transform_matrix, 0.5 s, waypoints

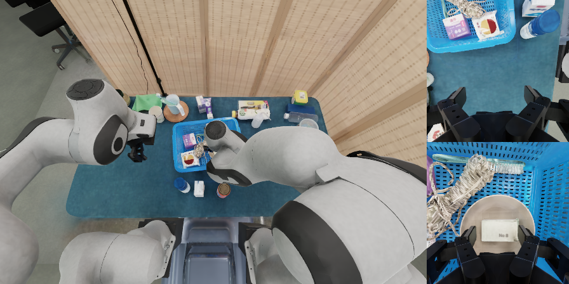R 427 -14 72, 16 -5 -99, 26 -96 10, 62. L 340 268 281, 0 1 -100, -100 -8 0, 85. Camera 134 -1 871, 38 2 -92, 6 -100 1
right matrix: 0.952 0.261 0.162 0.427 0.273 -0.961 -0.053 -0.014 0.142 0.095 -0.985 0.072; gripper: 0.062
left matrix: 0.077 -0.997 -0.005 0.340 -0.997 -0.077 0.008 0.268 -0.008 0.004 -1.000 0.281; gripper: 0.085

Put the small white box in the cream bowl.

right matrix: 0.948 0.268 0.171 0.409 0.281 -0.957 -0.063 -0.082 0.146 0.108 -0.983 0.208; gripper: 0.071
left matrix: 0.073 -0.997 -0.003 0.340 -0.997 -0.073 0.011 0.268 -0.011 0.002 -1.000 0.282
